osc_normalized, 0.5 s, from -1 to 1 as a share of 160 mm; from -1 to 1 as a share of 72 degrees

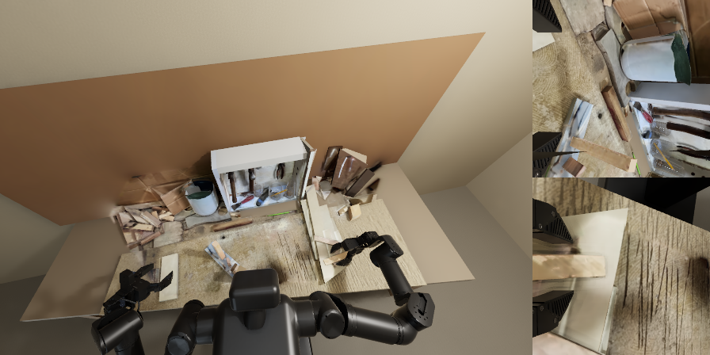R 277 -432 79, -10 46 -88, 98 21 0, 59. L 263 442 233, 74 -33 -59, -39 -92 3, 108. Camera -57 -53 1244, 63 -3 -77, -8 -100 -3

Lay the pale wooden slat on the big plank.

[-0.007, -0.001, -0.025, 0.002, 0.003, -0.001, 0.00, 0.000, 0.000, 0.000, 0.000, 0.000, 0.000, -1.00]
